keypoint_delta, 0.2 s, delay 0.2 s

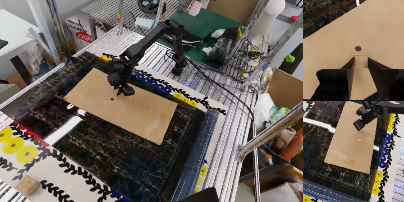R -93 744 604, -31 93 -21, -58 -1 82, 26. Camera 797, 11 79 60, 99 -13 0

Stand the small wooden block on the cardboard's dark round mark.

R493503495494500508506500492
